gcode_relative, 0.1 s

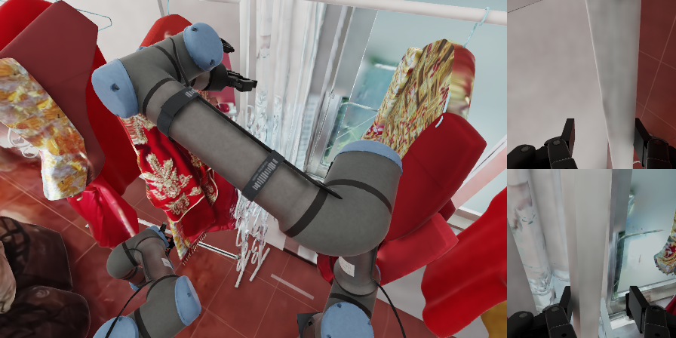R 589 -60 1629, 61 -68 -40, -75 -66 -1, 53. L 703 506 572, 83 16 -53, -55 39 -74, 53. Camera -79 -40 1960, 68 -4 -74, -5 -100 1

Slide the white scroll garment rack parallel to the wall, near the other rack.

T1 G91 G1 X0.1 Y-0.8 Z1.1 A0.1 B0.4 C-0.4 S52.8
T2 G91 G1 X0.0 Y0.0 Z0.0 A0.0 B0.0 C0.0 S52.6
